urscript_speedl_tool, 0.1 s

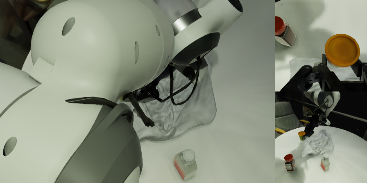R -26 761 431, -57 81 -10, -19 -2 98, 42. Camera 907, 0 87 49, 100 0 0

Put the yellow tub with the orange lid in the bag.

speedl(in_tool([-0.062, 0.038, -0.037, -0.19, -0.01, 0.26]), a=5)
rq_move(251)
